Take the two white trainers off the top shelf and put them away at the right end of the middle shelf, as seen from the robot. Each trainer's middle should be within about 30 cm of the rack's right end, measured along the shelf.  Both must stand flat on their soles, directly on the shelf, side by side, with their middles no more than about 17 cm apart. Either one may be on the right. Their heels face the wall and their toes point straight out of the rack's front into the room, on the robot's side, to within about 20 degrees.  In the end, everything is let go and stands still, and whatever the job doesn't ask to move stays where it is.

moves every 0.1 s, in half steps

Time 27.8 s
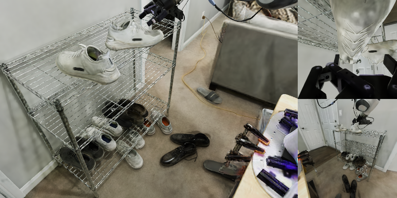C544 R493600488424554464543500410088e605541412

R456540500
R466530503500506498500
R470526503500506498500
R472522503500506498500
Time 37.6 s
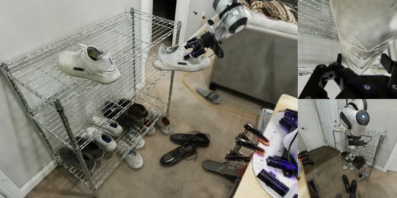C544 R546639478416554491509497400079e624518405

R533572555508518499490
R535576557508518499490
R535580559508518499490
R538586564508520499490
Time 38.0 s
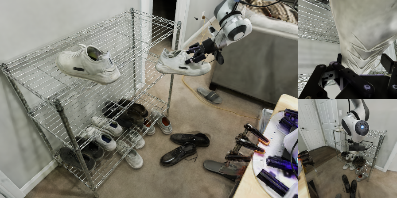C544 R550649483416554497501497400079e625524410

R533574555508518499490
R530578563506522497490
R526578573506526497490
R523584580508530497490
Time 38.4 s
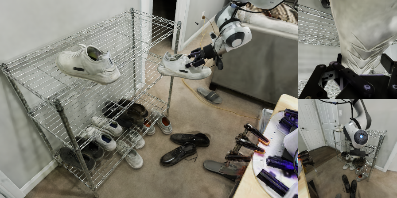C544 R553658490416553506491496400079e625531415

R518570570508524497490
R507568575506528497490
R498564586507534495490
R492558592507536495490
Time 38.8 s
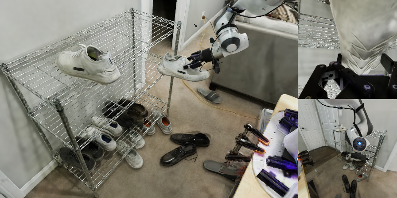C544 R554666499417553517477496403079e624538419

R477552594507538495490
R467548595507540493490
R466542589507538493490
R460540589505536492490
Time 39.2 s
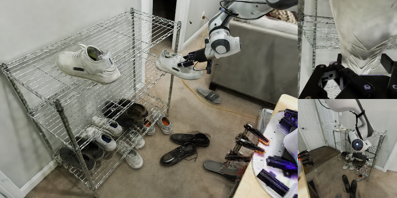C544 R548669511421553532460497408079e620546420

R456538588505534492490
R454538590505536492490
R448538590503530492490
R440538585501526492490
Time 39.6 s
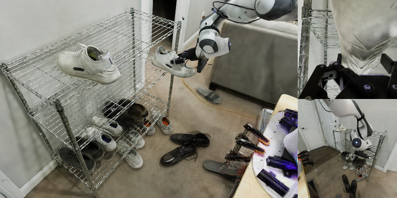C544 R541671521426552543449498414079e615554421

R443536577501520492490
R443536571501516492490
R450536564501510492490
R459534559503508490490
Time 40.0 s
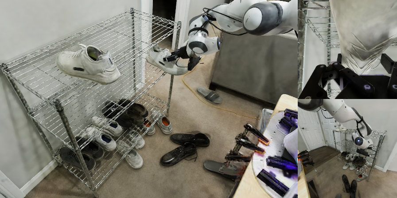C544 R531673530429553547443496418079e608567419

R465532551503506490490
R476528540505506490490
R483530531505504492490
R490532525505504492490
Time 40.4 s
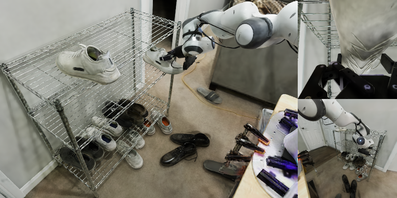C544 R526674534429553547443496418079e604578418

R494534522505504492490
R494534520505504492490
R493532515505504492490
R491530515505504492490
